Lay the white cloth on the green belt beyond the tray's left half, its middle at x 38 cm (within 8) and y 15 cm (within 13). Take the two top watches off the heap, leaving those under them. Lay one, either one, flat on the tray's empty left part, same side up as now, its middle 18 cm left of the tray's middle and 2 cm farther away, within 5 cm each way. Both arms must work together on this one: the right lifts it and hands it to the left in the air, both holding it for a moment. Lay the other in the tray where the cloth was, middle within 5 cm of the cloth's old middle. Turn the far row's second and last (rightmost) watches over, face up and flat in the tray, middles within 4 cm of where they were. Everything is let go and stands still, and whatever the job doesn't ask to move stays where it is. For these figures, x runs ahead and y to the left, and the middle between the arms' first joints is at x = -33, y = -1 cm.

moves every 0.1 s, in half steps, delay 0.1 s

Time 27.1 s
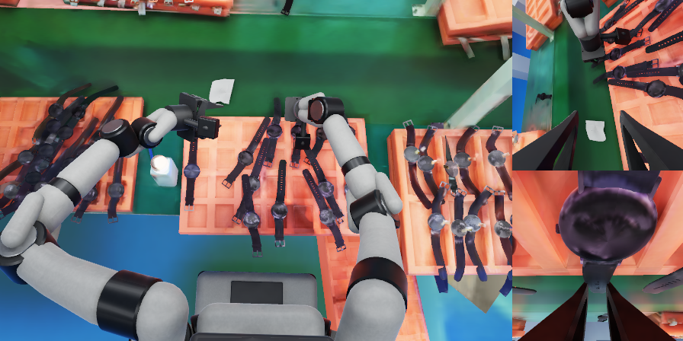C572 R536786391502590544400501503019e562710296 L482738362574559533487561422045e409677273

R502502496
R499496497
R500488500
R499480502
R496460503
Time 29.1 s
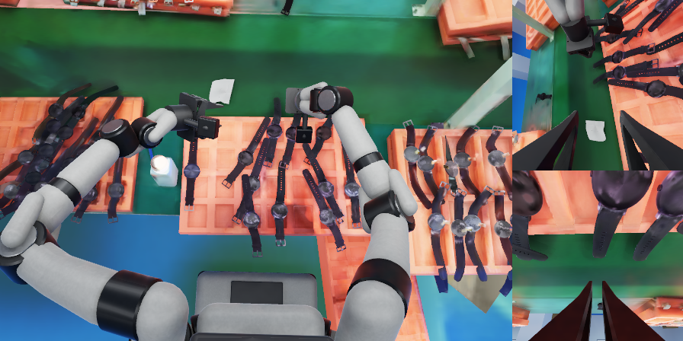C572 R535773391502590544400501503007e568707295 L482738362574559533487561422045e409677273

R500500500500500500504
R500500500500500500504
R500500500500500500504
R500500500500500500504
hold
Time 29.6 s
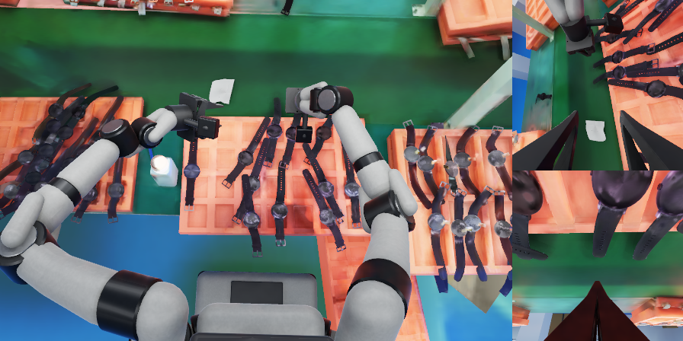C572 R535773391502590544400501503000e567707295 L482738362574559533487561422045e409677273

hold
R498512499497504501538
R497524496496508500538
R492546494493518501528
R487560491492524503508
R486560488492514503500
R488548492496504503500
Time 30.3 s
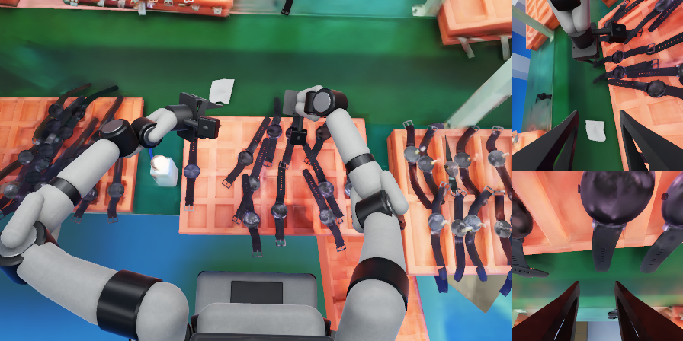C572 R535783389507592538401502515037e563709296 L482738362574559533487561422045e409677273

R496528503
R496520503
R496516500
R496514500
R497508501499502502494
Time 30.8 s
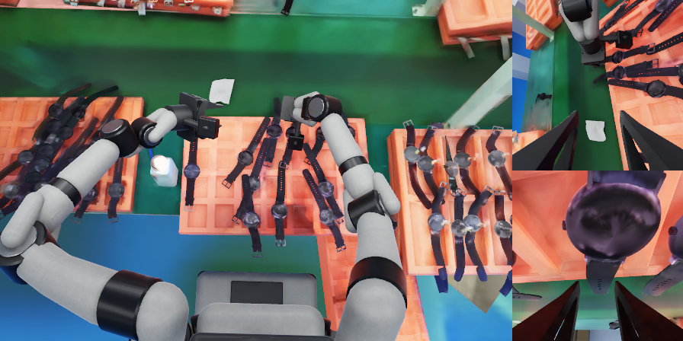C572 R535787389507592538401502515037e560711296 L482738362574559533487561422045e409677273

R497504501499502502494
R497500501502500501488
R497500501502500501488
R499502502500500500488
R502504501500500500489
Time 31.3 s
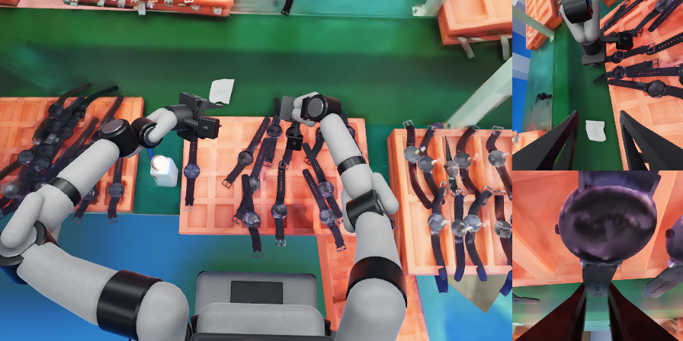C572 R534787389507592538401501516019e560711296 L482738362574559533487561422045e409677273

R500502500500500500490
R500500500500500500490
R500502500500500500494
R500502500500500500494
R500500500500500500494
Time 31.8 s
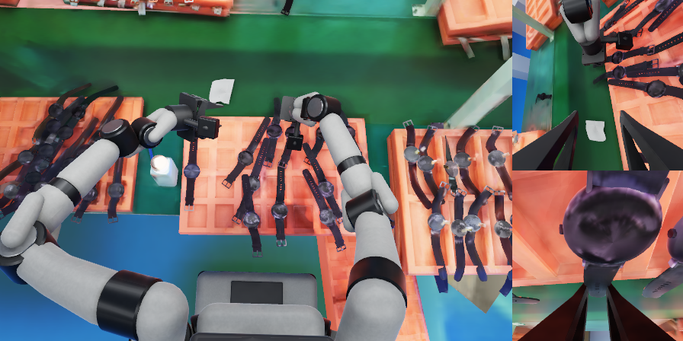C572 R534787389507592538401501515018e560711296 L482738362574559533487561422045e409677273

R500500500500500500504
R500498500
R500494500
R500486500
R497478501
R499462502
R500452500
R502436501
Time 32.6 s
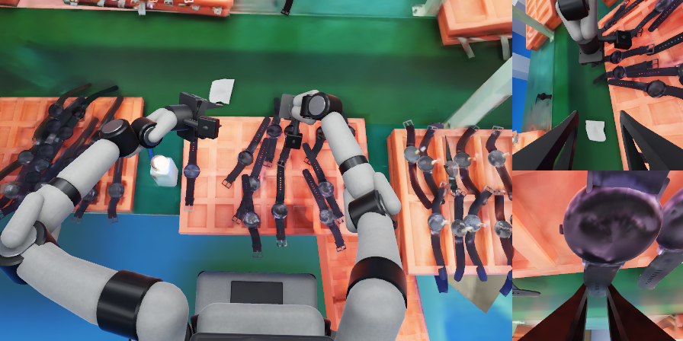C572 R533782389506592538401500516019e562710296 L482738362574559533487561422045e409677273

R504426502
R505450503
R505480503
R504496497
R502498496
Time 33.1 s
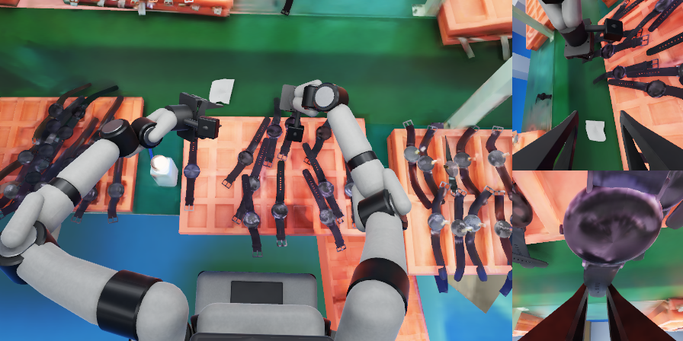C572 R533773390506592539401500516019e565708296 L482738362574559533487561422045e409677273

R502498496
hold
hold
hold
hold
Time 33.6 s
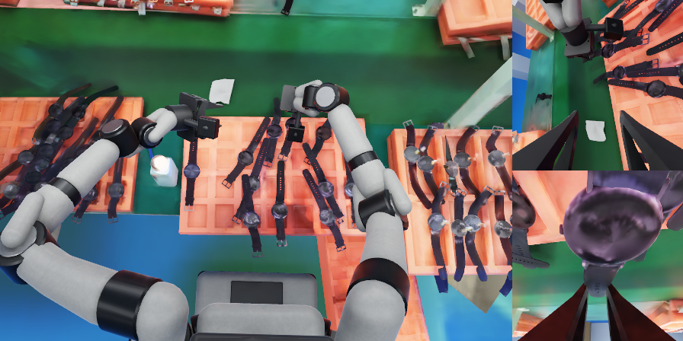C572 R534773390507592538401500516019e566708295 L482738362574559533487561422045e409677273

hold
R500496496499502506500 L505498498
R497494492498504513500 L510498494501502498500
R498490486496508522500 L519494489503504495500
R502490479493512532500 L523494485502504492500
R503488477492514534500 L529496479503506490500
